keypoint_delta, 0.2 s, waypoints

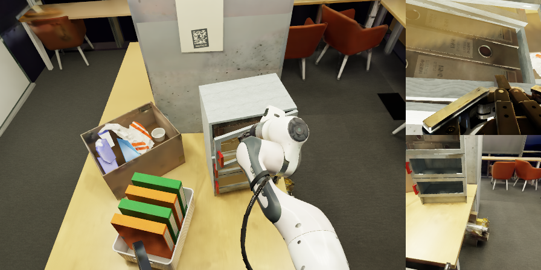R 109 807 715, -32 73 61, -88 1 -48, 0. Camera 1389, -5 74 67, 100 7 0

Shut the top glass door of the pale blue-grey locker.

R485504539501498503508498509
